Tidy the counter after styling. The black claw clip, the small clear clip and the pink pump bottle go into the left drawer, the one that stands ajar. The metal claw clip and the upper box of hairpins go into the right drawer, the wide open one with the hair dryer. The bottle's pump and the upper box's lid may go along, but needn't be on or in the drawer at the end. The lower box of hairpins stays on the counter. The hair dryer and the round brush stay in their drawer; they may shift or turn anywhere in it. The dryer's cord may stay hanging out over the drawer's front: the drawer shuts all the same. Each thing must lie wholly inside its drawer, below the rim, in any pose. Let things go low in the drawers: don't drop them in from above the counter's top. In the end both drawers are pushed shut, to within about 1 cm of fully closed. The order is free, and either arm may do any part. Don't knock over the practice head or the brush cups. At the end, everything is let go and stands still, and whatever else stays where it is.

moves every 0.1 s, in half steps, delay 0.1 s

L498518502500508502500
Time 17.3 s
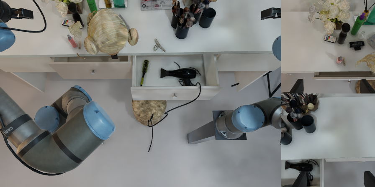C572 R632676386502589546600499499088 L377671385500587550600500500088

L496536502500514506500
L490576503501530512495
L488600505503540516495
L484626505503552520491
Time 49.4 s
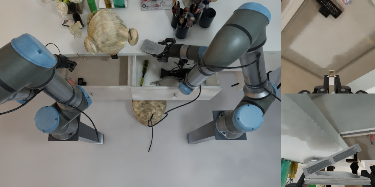C572 R519761396422553534464507407080 L396781383530590531433497574011

R599558418488470473490 L519650479475558510490
R598570434486472473490 L521650485477554509490
R603588454484476465490 L525646492488546507490
R609600463484478461490 L522640495494540506490
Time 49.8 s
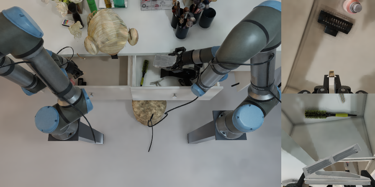C572 R537772381428568514484503401080 L399809379530595507462505592011

R608610475487478459490 L518620495500528502490
R606614479486476461490 L514602495500518502490
R593618492494476468490 L510578495500508500490
R582620501498478474490 L510566499
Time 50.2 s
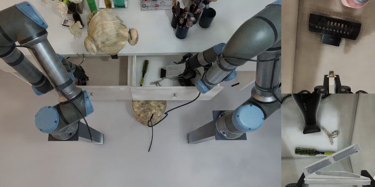C572 R559795377449586497501497400080 L403832378528596501479506598011

R562614508503482484490 L506544500
R552604507503484488490 L506530500
R534594504504488494490 L502516500500500500516
R524590502502492494490 L502510502500500500516
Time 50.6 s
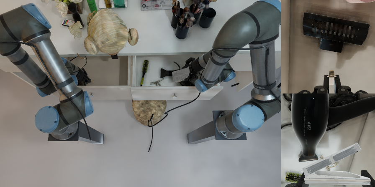C572 R568814378457590494511499401080 L404838378529596500479506598011

R508580499 L502504502500500500516
R498568496 L502502502502500500507
R494548494
R496534494
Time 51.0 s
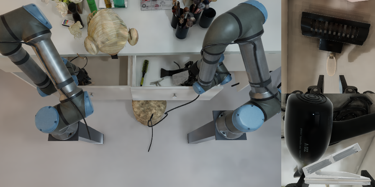C572 R568825379458590495513500401080 L404839378529596501479505598027

R500520496500500500514
R500514496500500500508
R500508496498500500508
R502506496
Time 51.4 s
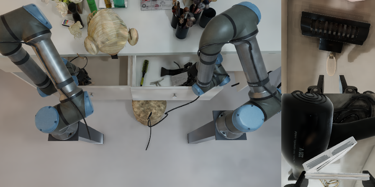C572 R568828378457590495513500401086 L404839378529596501479505598027

R502504496
R502502496
R502502496
R502502496
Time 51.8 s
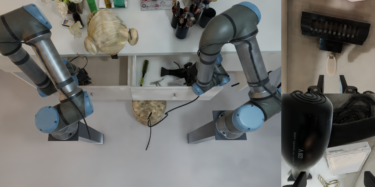C572 R568829378458590494513500401088 L404839378529596501479505598027

hold
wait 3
R504480500 L496480500
R508460502 L494460500
R506428504504494498500 L486426501496494500500
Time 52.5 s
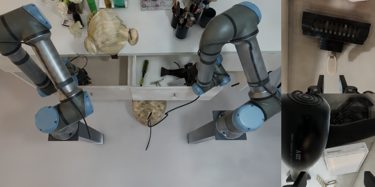C572 R569827378458591493513499401088 L404837378529596501479505598027

R504412504504490494500 L482406501494488502500
R486398497509476487487 L472382500486472501500
R472394492511466481487 L468374496480460499500
R453380477516450475474 L459366485478452495493
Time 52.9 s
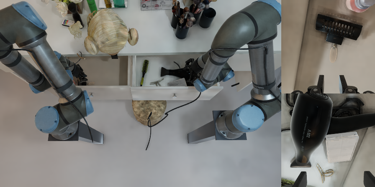C572 R568812377464593492522501403081 L400820378529596498468512594027

R450370469516444471486 L456368473480450495493
R441374446520440471472 L449372455484450493489
R438388434524442473484 L444380440489448491500
R437422416531442478471 L437396420495448490492
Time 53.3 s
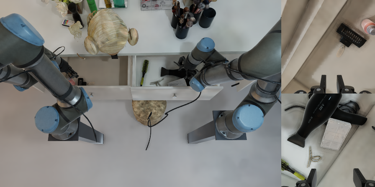C572 R558787368487599494559503419047 L390793370535594497439526575016

R439444412535442480485 L432410408498446494495
R434480398541438483469 L430432397500446494490
R425494391545432483482 L429448393500444496494
R426520401545434483471 L432476404499446492491
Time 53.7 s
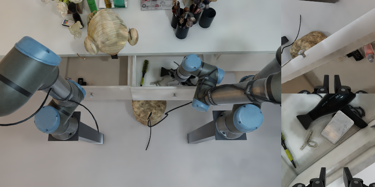C572 R548781352497599513583510446023 L380780354538592507420529553009

R431530419541440485485 L435496414497448492500
R439550452533450482487 L442524438495454486494
R442560472529454482500 L447538453495458486500
R450558499523464481500 L449558481493462484500
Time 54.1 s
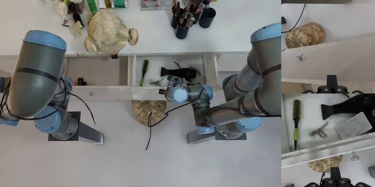C572 R536788339499593536598508483001 L368780340540590518410536524001

R457550507521472485500 L448564495493464486500
R473530522513484491500 L459558513493472488500
R484518529506490494500 L467544520497480492500
R494504536 L482522529498490496500
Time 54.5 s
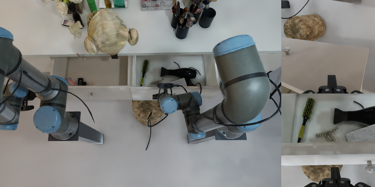C572 R529796341500588547600500500000 L360791339544587523410544503000

R496502536502500500500 L490512531500494498500
R497502554508500502500 L498502534502496502500
R497504574514500501500 L498502536504496504500
R498504598520500501500 L498504560513494509500
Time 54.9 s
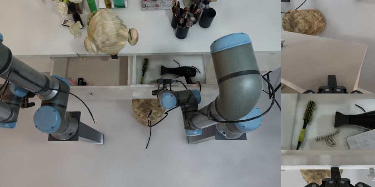C572 R529797351500587550600500501000 L358793345543587526410544499000

R497504608522500501500 L499508582521490511500
R499506616522500501500 L500512602529488514500
R499506616522500499500 L501512606531488514500
R499506616522500499500 L501512612533488516500
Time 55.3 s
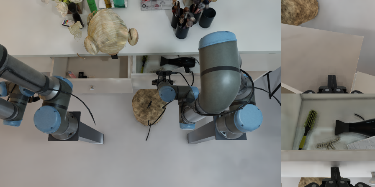C572 R529798369500580560600500501000 L357795360535585540407538500000

R499506616522500499500 L501512612533488516500
R499506608520500501500 L501512610531490516500
R498506598518500501500 L503512610531490514500
R499504580516500501500 L504510600529492512500
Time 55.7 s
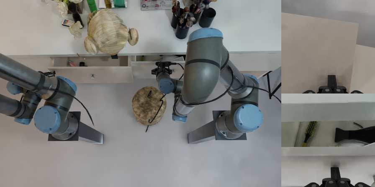C572 R528800391499571571600500501000 L357798383521576561404526500000

R498504568514500501500 L502510590527494512500
R499502548510500501500 L501508574521496511500
R500502534508502501500 L502508564519496509500
R501498516 L501504544514496505500
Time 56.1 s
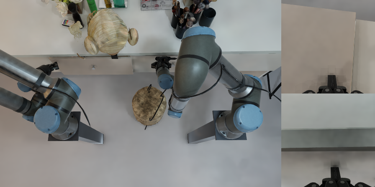C572 R528801400499566575600500501000 L357799396514568572402520500000

R499498508 L500504532510498503500
L499502516
L499502508
hold
